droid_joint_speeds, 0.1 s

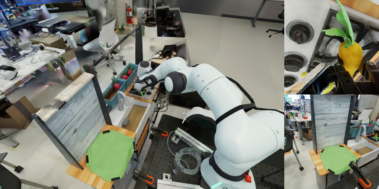R joints -44 80 6 -54 -20 156 39, 637 -539 71, 24 -29 -92, 90 43 10, 27. Camera 218 343 911, 30 -66 -69, -91 -41 0

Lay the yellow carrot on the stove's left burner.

[0.00, 0.04, 0.00, 0.05, 0.00, -0.01, -0.01, 1.00]
